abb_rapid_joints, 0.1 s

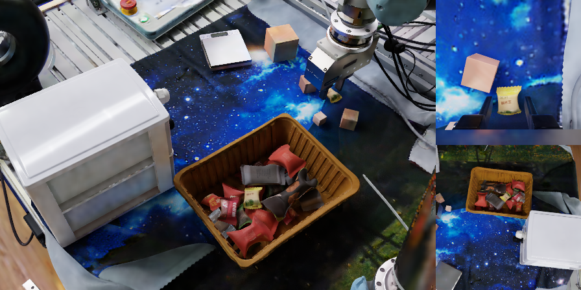R joints -39 -76 106 -120 -90 -32, 486 -245 14, 1 0 -100, -12 -99 0, 41. Camera 123 411 724, 46 -40 -79, -65 -76 1
MoveAbsJ [-39.2,-76.4,106.0,-120.1,-89.8,-32.5], vmax, fine, tool0;
g_MoveTo 41.5;

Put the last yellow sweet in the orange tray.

MoveAbsJ [-39.2,-76.4,106.0,-120.2,-89.8,-32.5], vmax, fine, tool0;
g_MoveTo 36.5;
